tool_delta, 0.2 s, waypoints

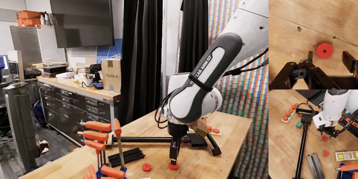R 155 430 546, -1 100 -1, -38 -1 -93, 52. Camera 475, -1 25 97, 100 2 0

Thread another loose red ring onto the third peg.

R499501508501501502499
